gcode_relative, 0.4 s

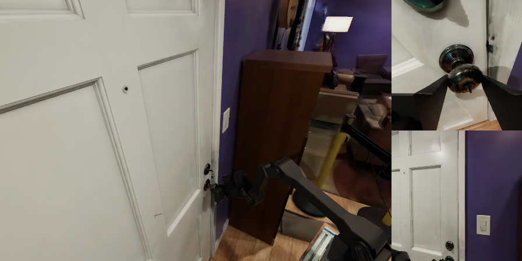R 573 -82 -184, 91 16 -39, 3 -95 -31, 48. Camera 125 483 612, 61 -60 -52, -71 -70 -3

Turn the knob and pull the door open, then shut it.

G91 G1 X-0.3 Y-0.1 Z0.0 A-16.2 B-1.5 C0.4 S43.0
